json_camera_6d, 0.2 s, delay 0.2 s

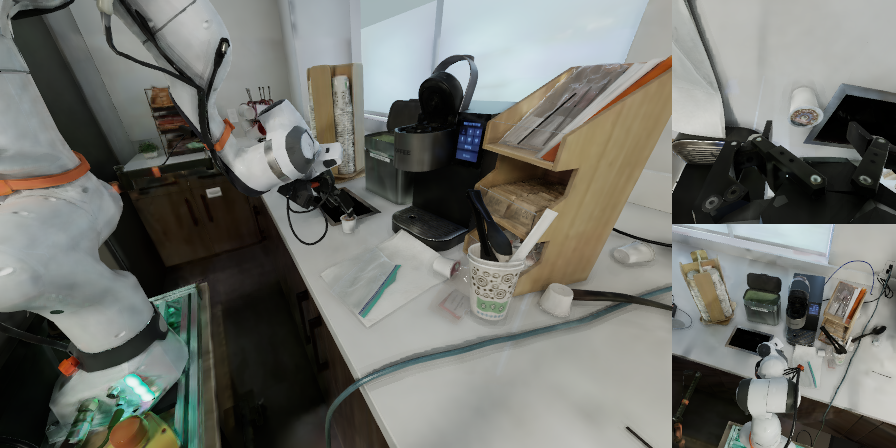R 20 -39 771, 46 60 65, -57 -36 74, 88. Camera 423, -8 -87 -49
{"arm": {"position": [0.020, -0.039, 0.771], "rotation": [-0.676, 0.714, -0.181, -0.574, -0.357, 0.737], "gripper": 0.088}}

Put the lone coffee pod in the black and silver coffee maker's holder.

{"arm": {"position": [0.034, -0.026, 0.790], "rotation": [-0.681, 0.710, -0.179, -0.572, -0.364, 0.735], "gripper": 0.088}}
